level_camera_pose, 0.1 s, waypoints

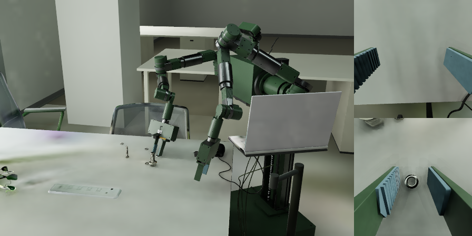R -99 804 1709, -26 91 -31, -77 0 64, 36. L 100 757 1392, -26 96 -8, 36 18 92, 86. Camera 827, 0 34 94, 100 0 0
R475701677474591469423500564036 L525689598474596492536518592086

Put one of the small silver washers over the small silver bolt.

R476703677473591469424499564036 L525689598474596491536518592086
